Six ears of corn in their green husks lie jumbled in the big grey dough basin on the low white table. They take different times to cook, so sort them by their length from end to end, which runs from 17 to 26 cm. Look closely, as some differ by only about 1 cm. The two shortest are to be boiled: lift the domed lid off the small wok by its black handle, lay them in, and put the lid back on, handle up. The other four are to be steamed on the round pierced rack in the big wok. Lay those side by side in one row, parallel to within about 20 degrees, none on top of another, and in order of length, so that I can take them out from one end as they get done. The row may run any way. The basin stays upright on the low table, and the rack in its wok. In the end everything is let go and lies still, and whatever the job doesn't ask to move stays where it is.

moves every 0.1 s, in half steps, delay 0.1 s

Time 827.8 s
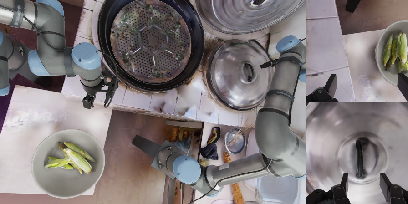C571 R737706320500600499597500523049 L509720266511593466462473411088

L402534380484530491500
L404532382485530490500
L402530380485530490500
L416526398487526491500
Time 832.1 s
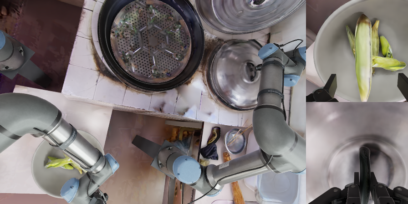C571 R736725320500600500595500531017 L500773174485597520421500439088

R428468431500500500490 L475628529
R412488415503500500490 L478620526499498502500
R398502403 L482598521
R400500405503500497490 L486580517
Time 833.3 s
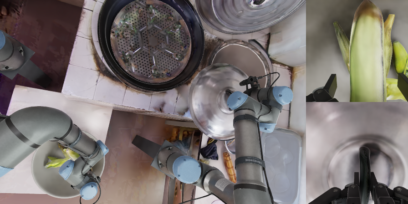C571 R686718270504600504595495531017 L494810181484597519421500438088

R445512448501500498490 L499508504
R458522459 L499506504
R478536479 L500506503
R485544484 L502504501
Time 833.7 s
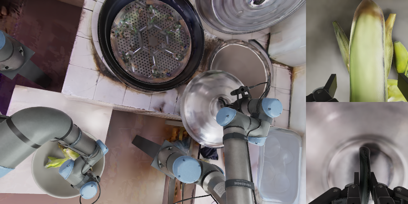C571 R677721262505600505595494530017 L493810181484597519422500438088

R494550492 L502504501
R495550496
R500540500
R500532500
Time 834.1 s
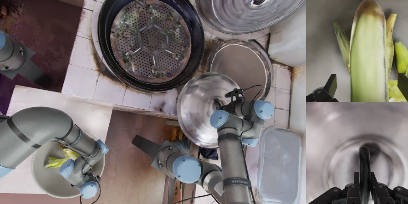C571 R677729261505600505595494530017 L493811182484597519422500438088

R498518499499500502528
R498514499499500502528
R498506499500500500528
R500506497498500499516
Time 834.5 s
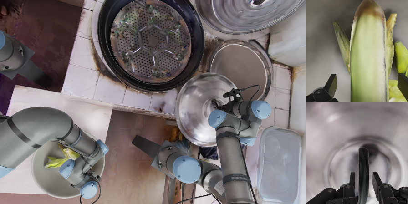C571 R677731262505600506595494531041 L494811182484597520422500438088

R498504496
R498504499
hold
hold
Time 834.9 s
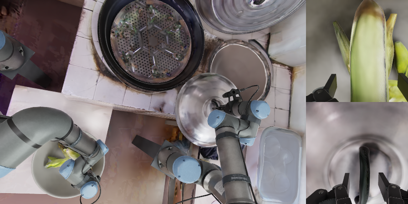C571 R676732261505600505595493531045 L494811182484597520422500438088

hold
hold
R498472499 L500500500500500500460
R498442496 L500500500500500500460
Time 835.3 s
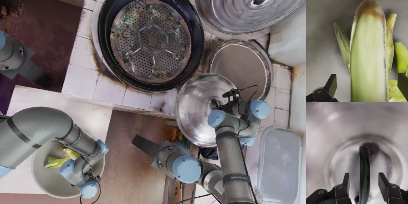C571 R676731261505600504595494531045 L494811182484597520422500438088

R497400495 L500498500500500500460
R494384495 L500498500500500500460
R494388495 L500496500500500500460
R494408495 L501496498500500500460
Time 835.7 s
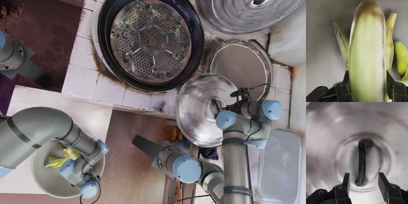C571 R676715260505600504595494531045 L493811182484597520422500438050

R498450496 L500472500500500500460
R498478499 L500450500500500500460
L500420500
L500408500
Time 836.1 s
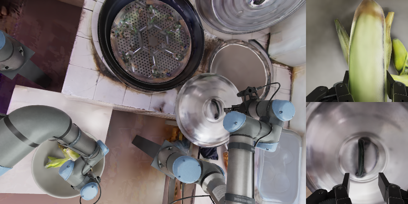C571 R675706260505600505595493531045 L493806182484597520422499438050

L503382505
L508366512
L513376522
L516398527
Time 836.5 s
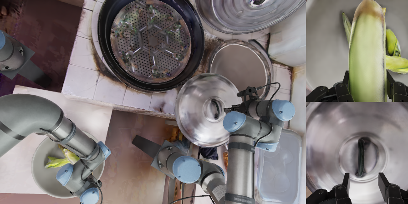C571 R675706260505600505595493531045 L494785183484597520422499438050

L510446519
L505474510
hold
hold
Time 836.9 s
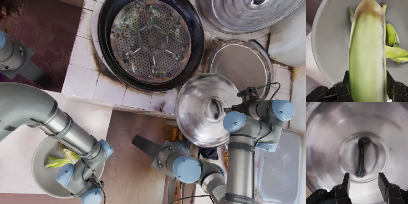C571 R675706260505600505595493531045 L496775186484597520422499438050

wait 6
L511476515501496496490
L521452531501490493490
L537416555501484490490
L545400567499480489490
L553390579500478487490
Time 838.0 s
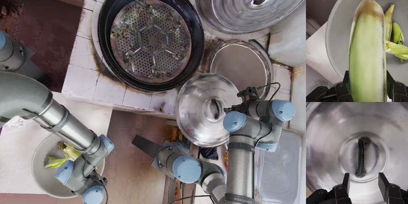C571 R675706260505600505595493531045 L501763194488597519427504432050

L555392583500476484490
L561400591499474486490
L563404596499474486490
L568416602499474486490
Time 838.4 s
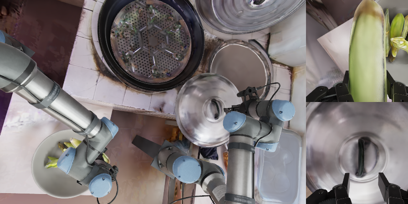C571 R675706260505600505595493531045 L513744211494598516439509421050

L568422605499476486490
L573434612497474485490
L576440614496474486490
L579454617496474486490
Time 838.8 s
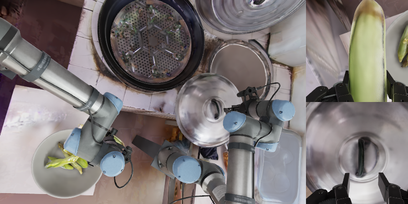C571 R675706260505600505595493531045 L526731230501599515454513412050

L582460620496474486490
L582474622496476486490
L581480624496476486490
L581492624496476489490
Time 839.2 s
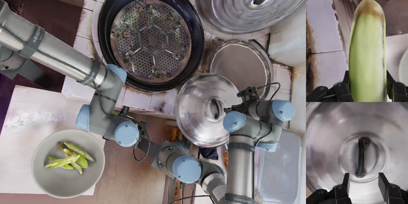C571 R675706260505600505595493531045 L539725250507599513468514406050

L582496622495476488490
L584500624495476488490
L583504625495478488490
L583504625493478489490
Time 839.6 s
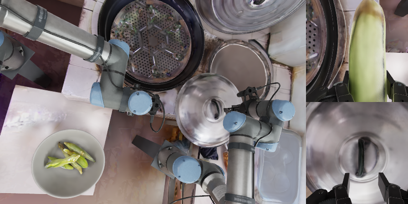C571 R675706260505600505595493531045 L554724273513599511483513402050

L584502624493478489490
L585500622493476489490
L585502622493476489490
L585502625492478488490
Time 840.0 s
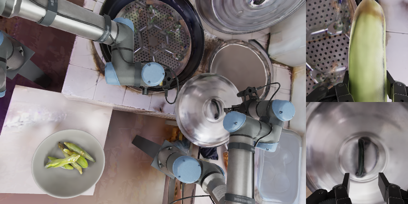C571 R675706260505600505595493531045 L569724295518598510499510401050

L585502625492478488490
L584508624492478488490
L585514622491478489490
L577548610492480491490
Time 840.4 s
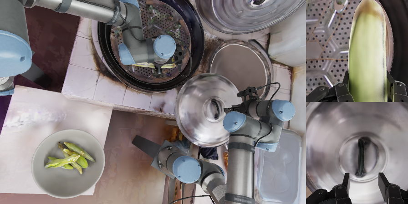C571 R675706260505600505595493531045 L584725318524597508513505401050

L569574598492482491490
L542598562494488495490
L526594538497492497490
L508576509
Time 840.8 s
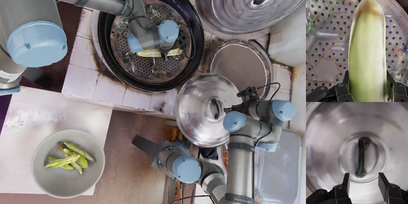C571 R675706260505600505595493531045 L595737334529596507523500403050

L502560504
L500544500
L500544500
L500536500
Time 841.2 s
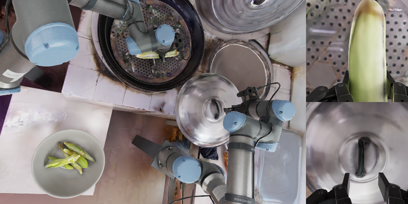C571 R675706260505600505595493531045 L596748335529596507524500403050

L498530499
L498520499500500500514
L498514499500500500514
L500508500500500500514
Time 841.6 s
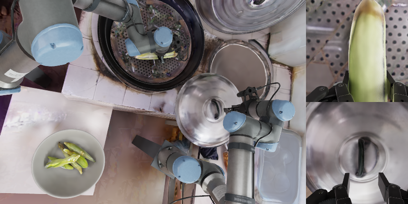C571 R675706260505600505595493531045 L596751335529596507524500403051

L500506500499500502511
L498506499
hold
hold
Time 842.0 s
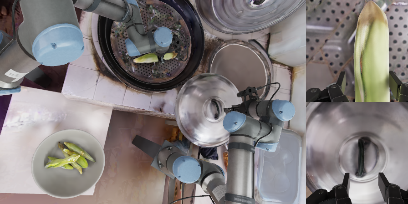C571 R675706260505600505595493531045 L596752335528596507524500403064

hold
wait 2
L500468500
L500436500
L490388487
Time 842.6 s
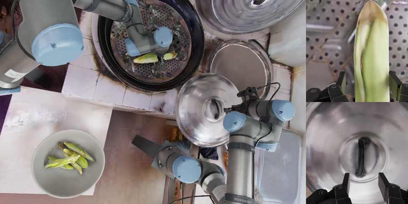C571 R675706260505600505595493531045 L595748335528596506524500403064

L481368473
L452378439
L432404416499500502500
L410448392
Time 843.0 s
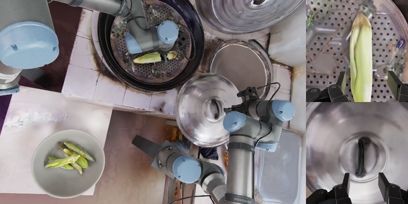C571 R675706260505600505595493531045 L590730328528596506524499403064

L404472387499498504500
L399494380
L401494382499498504500
L401496382
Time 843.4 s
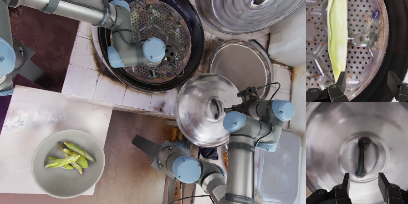C571 R675706260505600505595493531045 L570725305525597506525499403064

L403496383499500504500
L401496382
L401496382500498503500
L400496383500498503500
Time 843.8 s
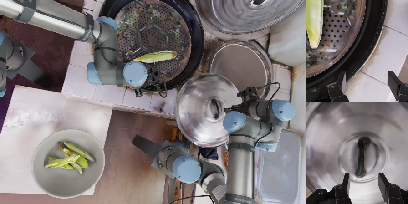C571 R675706260505600505595493531045 L552725283523597505526499403064

L400496383
L400498383499500504500
L401498382
L401498382499498504500
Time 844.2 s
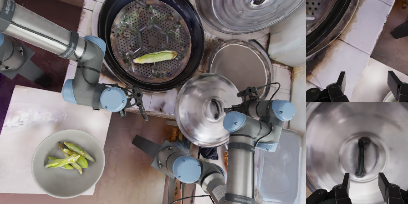C571 R675706260505600505595493531045 L534725262520598505526500404064

L401498382
L400502383499498504500
L400508383
L401520385499498504500
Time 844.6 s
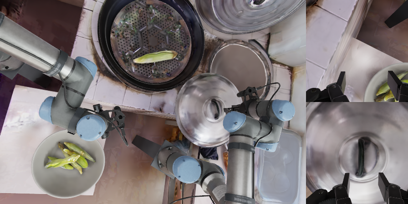C571 R675706260505600505595493531045 L516726241518598505527500404064

L404528384497500503500
L407542387499498504522
L409548388497500503522
L410562392499498504522
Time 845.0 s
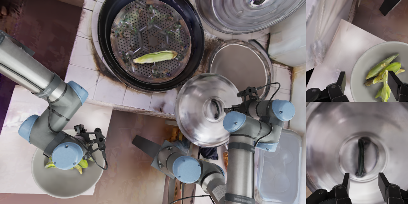C571 R675706260505600505595493531045 L500731222516599504528500404070

L415570396497500503510
L418584402499498504500
L423592406
L426602411499498504500
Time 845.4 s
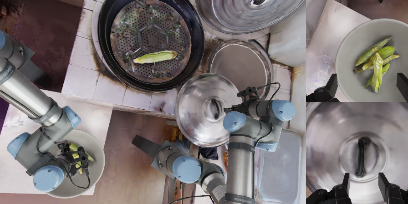C571 R675706260505600505595493531045 L485745204513599504529500404086

L431608415
L437612423499498504500
L440614428
L451598440499500504500
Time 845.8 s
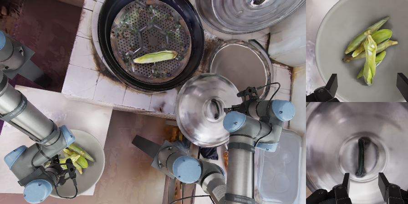C571 R675706260505600505595493531045 L472765189511599504530500404086

L459582449
L479542472
L490516487
hold
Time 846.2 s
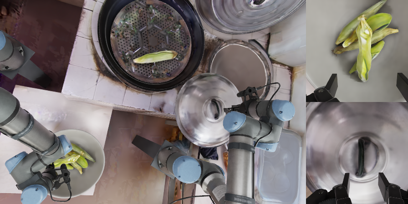C571 R675706260505600505595493531045 L466779182509600504529501404086

hold
hold
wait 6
L501528498500500500489
L504556498498502499489
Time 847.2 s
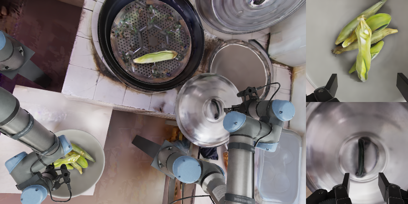C571 R675706260505600505595493531045 L466778182509600503529500404086

L507598498500504497489
L508616499501506496500
L512622502503506497500
L510612501
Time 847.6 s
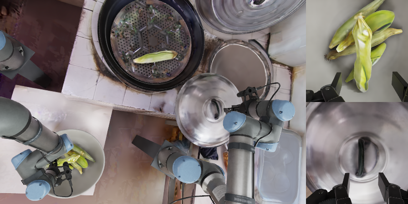C571 R675706260505600505595493531045 L468797181512599503527499404075

L510590503
L509572505
L506552505
L505546504
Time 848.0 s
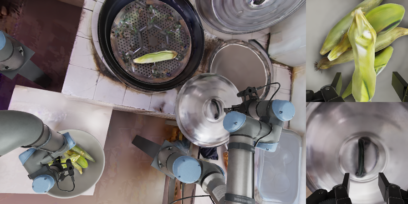C571 R675706260505600505595493531045 L469811181512599503526500403075

L505542504
L506542505
L505536504
L503528503
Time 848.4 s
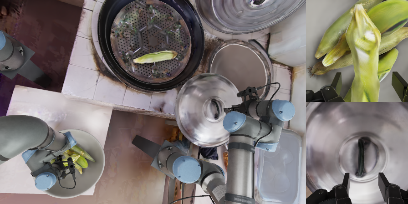C571 R675706260505600505595493531045 L470817181512599503526500403075

L503518503
L502514504
L502508504
L500506503
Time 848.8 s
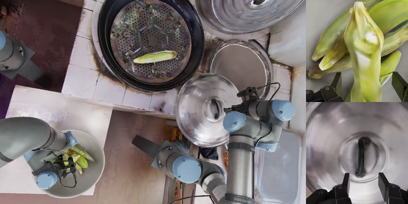C571 R675706260505600505595493531045 L470820181512599503526500403075

L500504503
L500504503
hold
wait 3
L500500500500500500460
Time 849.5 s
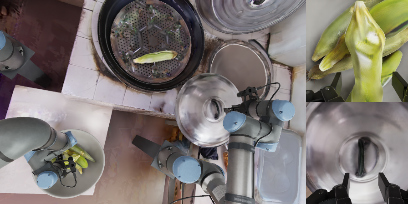C571 R675706260505600505595493531045 L470820181512599503526500403075

L500498500500500500460
L500498500500500500460
L500498500500500500460
L500496500500500500460
